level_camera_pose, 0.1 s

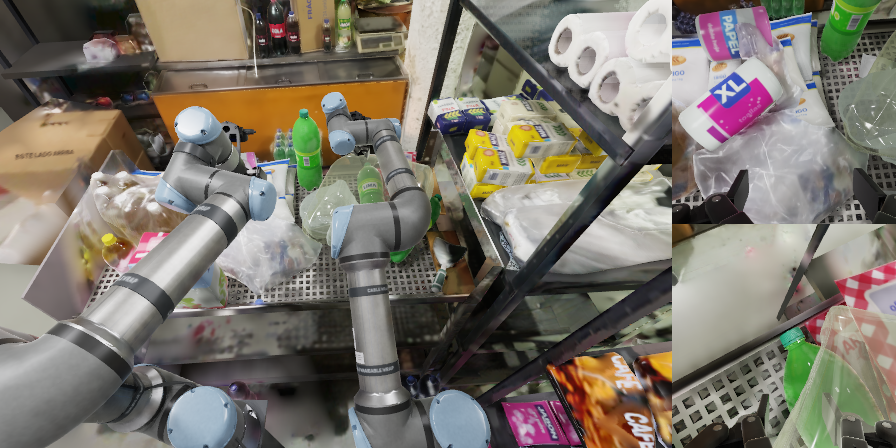R 72 812 1020, 29 93 22, 88 -16 -46, 49. L -266 617 668, 0 91 42, 100 0 -1, 87. Camera 940, -1 76 65, 100 2 0
R518703505529593522588484454049 L434654417500591542600500499087

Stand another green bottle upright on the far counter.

R520705507531592526592478469049 L434654417500591542600500499088
